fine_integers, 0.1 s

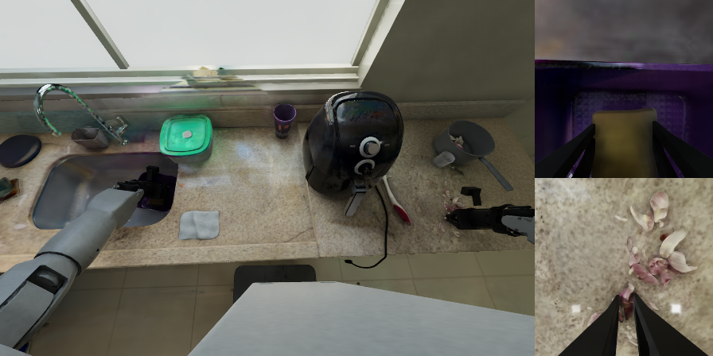R 323 -613 14, 26 0 -96, 0 -100 0, 17. L 514 547 -160, 40 -6 -92, -17 -98 -1, 58. Base. Head 0 65. Camera 164 61 736, 41 -2 -91, -1 -100 1
32305,-61289,1407,31102,57,4169,1727,51355,54698,-16046,30390,-2702,6387,5846,0,0,0,0,11375

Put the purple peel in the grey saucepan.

32302,-61272,1422,31118,77,4191,0,51399,54630,-16543,30379,-2704,6398,1874,0,0,1,0,11387
